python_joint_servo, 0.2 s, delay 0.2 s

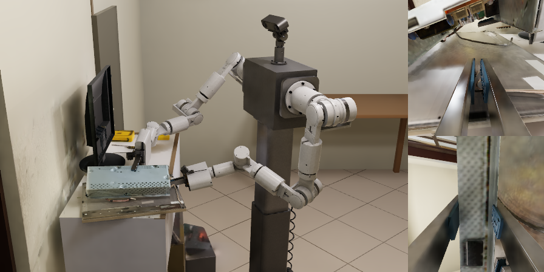R joints -48 91 60 -49 89 42 8, 624 47 83, 44 86 -26, -1 -28 -96, 30. L joints -86 -99 151 -104 -112 -57 124, 511 78 25, 96 -18 -21, -18 -98 0, 6. Torso joints 396. Base. Camera 903 1736 849, -30 -89 -34, -95 32 0
right.servo_j([-0.830, 1.585, 1.050, -0.858, 1.545, 0.733, 0.133])
right.gripper.move(0.030)
left.servo_j([-1.510, -1.734, 2.641, -1.811, -1.950, -1.001, 2.157])
left.gripper.move(0.006)
torso.move(0.396)
base.move(0.000, 0.000, 0.000)

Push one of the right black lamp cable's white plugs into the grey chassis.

right.servo_j([-0.816, 1.585, 1.060, -0.839, 1.553, 0.744, 0.122])
right.gripper.move(0.000)
left.gripper.move(0.005)
